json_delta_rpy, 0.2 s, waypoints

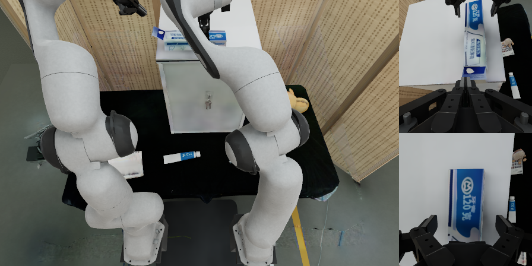R 546 -16 648, 26 -9 -96, -96 -6 -26, 85. L 547 196 722, 25 -53 -81, -96 -4 -28, 1. Camera -194 2 1182, 52 0 -86, 1 -100 1

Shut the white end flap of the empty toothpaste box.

{"right": {"position": {"x": 3.4, "y": -15.3, "z": 9.5}, "rotation": {"roll": -6.7, "pitch": -1.2, "yaw": 0.5}, "grip": 0.99}, "left": {"position": {"x": 0.2, "y": -0.2, "z": 0.1}, "grip": 0.00}}
